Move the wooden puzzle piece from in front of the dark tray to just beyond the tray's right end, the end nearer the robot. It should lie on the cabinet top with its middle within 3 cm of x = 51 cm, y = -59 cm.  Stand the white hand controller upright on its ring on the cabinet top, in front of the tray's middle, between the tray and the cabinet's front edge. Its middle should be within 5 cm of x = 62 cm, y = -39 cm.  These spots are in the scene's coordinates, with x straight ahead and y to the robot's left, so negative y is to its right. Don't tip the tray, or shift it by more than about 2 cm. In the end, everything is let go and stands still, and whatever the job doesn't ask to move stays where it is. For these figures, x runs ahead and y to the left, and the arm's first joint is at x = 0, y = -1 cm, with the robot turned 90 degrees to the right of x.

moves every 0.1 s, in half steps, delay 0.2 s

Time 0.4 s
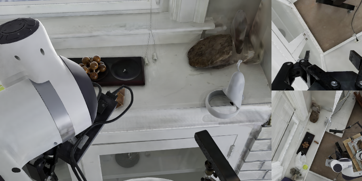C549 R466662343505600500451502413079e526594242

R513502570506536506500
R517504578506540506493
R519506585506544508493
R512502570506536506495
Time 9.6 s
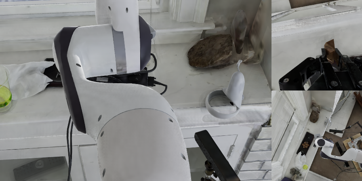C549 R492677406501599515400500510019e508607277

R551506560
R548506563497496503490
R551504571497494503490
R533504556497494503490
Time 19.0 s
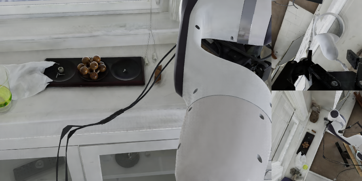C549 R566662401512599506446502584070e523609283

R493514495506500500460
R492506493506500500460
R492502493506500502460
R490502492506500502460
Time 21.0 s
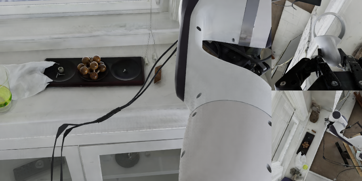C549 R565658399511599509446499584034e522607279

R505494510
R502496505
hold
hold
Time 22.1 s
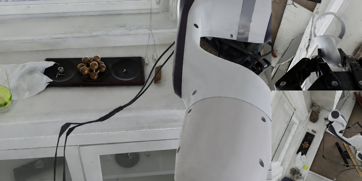C549 R566658401513599508446501584034e522608281

R406500503501490503490
R403500500501492503490
R402500495501494503490
R400500495500494500490
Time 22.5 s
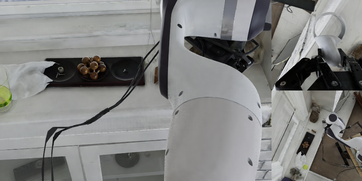C549 R553658404512599509441500581034e519608281

R421502489
R421502489501496498490
R419502489501496498490
R408502489501494498490
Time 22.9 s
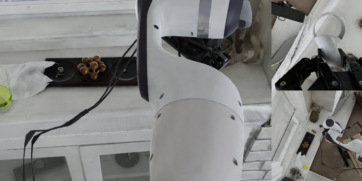C549 R542657405511599510438499578034e517608280

R426502489
R421502489501496498490
R419502490501496498490
R410502492501494498490
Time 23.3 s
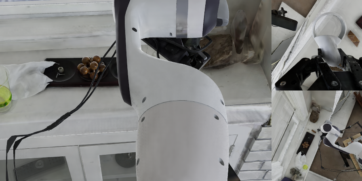C549 R530657406511599510435499576034e514608280

R427500491
R424498494501496496490
R423496496503496497490
R411494499503494497490
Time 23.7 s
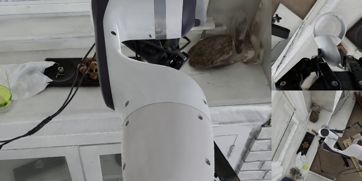C549 R517658406509599511431499572034e511608279

R430496501
R425496503502496494490
R423498507502496494490
R412500509502496494490
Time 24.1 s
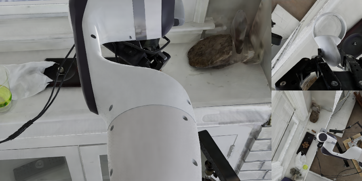C549 R505658406508599512428497569034e509608279

R429502509502498494490
R425502510502498494490
R420500510502496494490
R409500511502496494490
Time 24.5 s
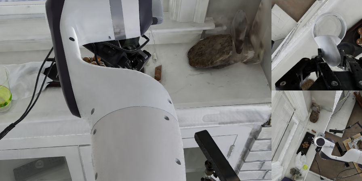C549 R495658406507599512425497566034e506610280

R425498510
R420502510501498496490
R421504513501498496490
R419504512503496499490
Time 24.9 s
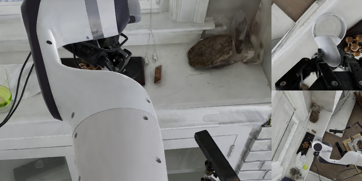C549 R483658407508599513422498563034e502612283

R428504511
R442516509500500500490
R458524506
R468528506498504499490
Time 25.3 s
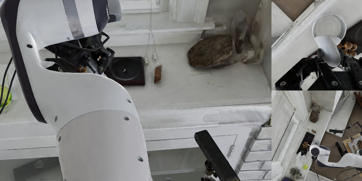C549 R474658408509599513420499560034e499616285

R473528503
R476520502
R478518501499504502490
R480516502
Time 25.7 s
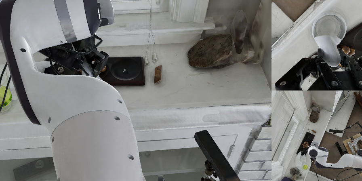C549 R471663409510599512420501560034e497618287

R481514500
R483516500
R483518500
R483516500
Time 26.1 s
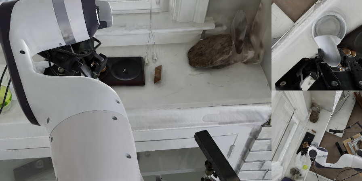C549 R470665409510599511420502560034e497619288

R483514500
R483510500503504503529
R483508500503504503529
R485506501503502503529
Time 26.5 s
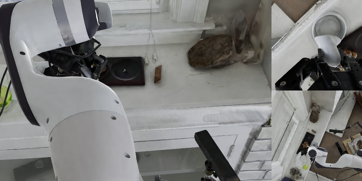C549 R470666409511599510420502560034e496619288

R490506499501502503521
R495504496499500502513
R499502496499500502505
R501498496
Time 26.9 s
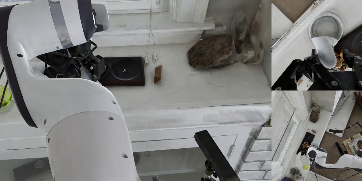C549 R468667409510599512421501561062e496619288

R501498496
R501498496
hold
hold
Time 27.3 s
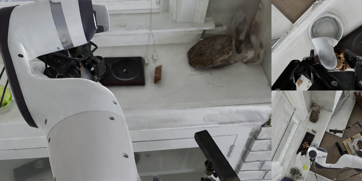C549 R468667409509599512421500561062e496619287

hold
hold
hold
hold
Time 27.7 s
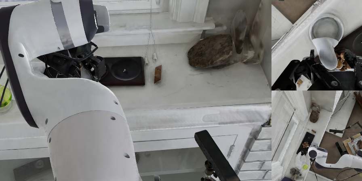C549 R468667409509599512421500561062e496618287

hold
R501482503503500499505
R501466503504500499505
R502428501510500501513
R502398501516500503510
R508384471510500501513
R519384441505502498505
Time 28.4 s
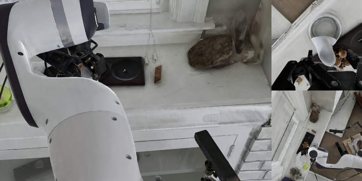C549 R468661409507599515420497560077e497617285

R523418434496502492506
R526452439493502491500
R525484454491504490500
R525500466491504488500
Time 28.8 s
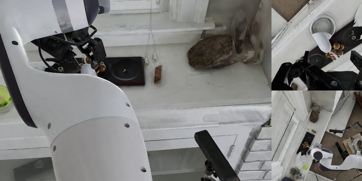C549 R467646403504598518420493559083e499612281

R525504471491504488500
R523500472491504488500
R523496470491504488500
R524494474493504489500
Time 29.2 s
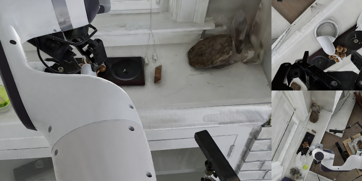C549 R468645399505599515420495559084e500610279

R522492480495504490500
R521494484497504490500
R519494488497504490500
R519496488497504490500
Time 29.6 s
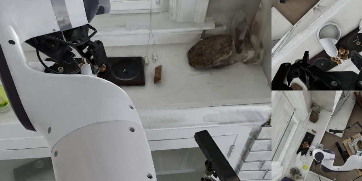C549 R468645397506599513420497559084e500610278

R521496488497504490500
R515496493498504493500
R510496495
R504496499
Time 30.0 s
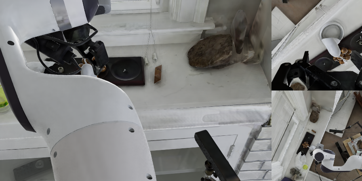C549 R470645396508599512420500560084e500610278

hold
hold
hold
hold
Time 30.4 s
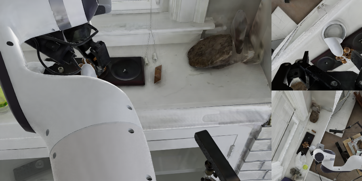C549 R471645395510599511421501561084e500610278

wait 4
R499502502
R499504502
R499504502
R499504502
hold
hold
hold
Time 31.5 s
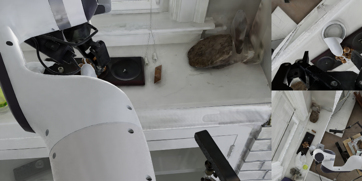C549 R471645395510599511421501561084e500610278

hold
hold
hold
hold
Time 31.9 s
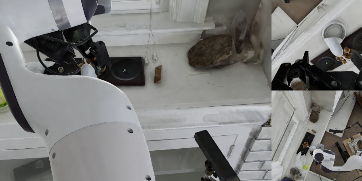C549 R471645395510599511421501561084e500610278

hold
hold
hold
hold
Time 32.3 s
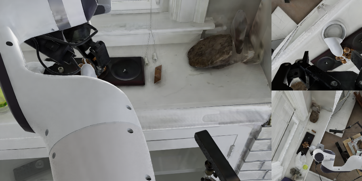C549 R471645395510599511421501561084e500610278

done
